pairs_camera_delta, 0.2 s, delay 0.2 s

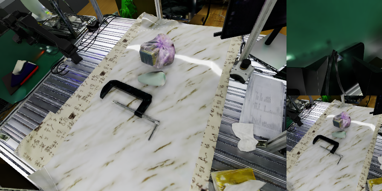R -950 -469 1307, -7 17 98, -75 -66 6, 40. Camera 686, -18 -52 -83

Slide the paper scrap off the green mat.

position x=-1 y=+2 z=+3 rotation rx=+1.8 ry=-1.6 rz=-7.5 grip=+1
